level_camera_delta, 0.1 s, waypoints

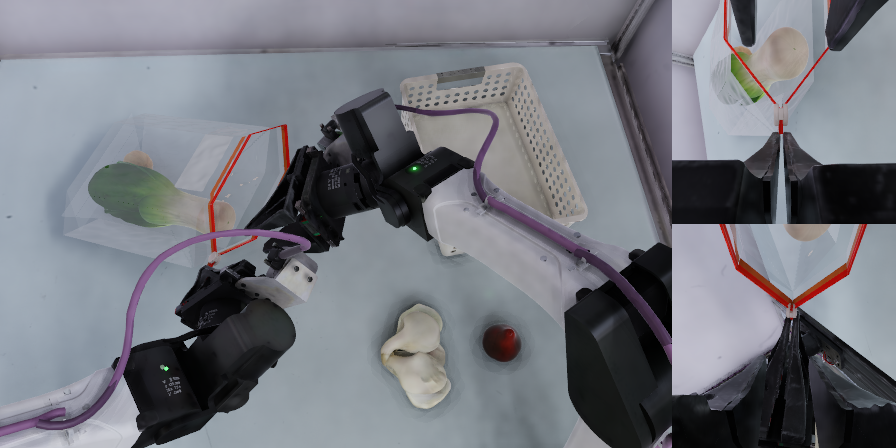R -87 632 309, -84 54 5, 51 82 -24, 32. L -155 669 272, -8 38 92, 64 73 -25, 2. Camera 809, 0 89 45, 100 0 0

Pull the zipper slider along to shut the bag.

R460504499501498509499 L492476502500502504498
